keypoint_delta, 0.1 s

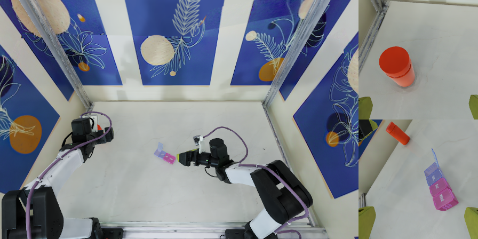R 10 747 393, -87 34 37, 50 69 53, 85. L -392 695 486, -16 63 76, 98 2 18, 89. Camera 860, -1 78 63, 100 1 0

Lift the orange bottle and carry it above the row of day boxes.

R509477495501449500478477501 L468500503501505500494509489
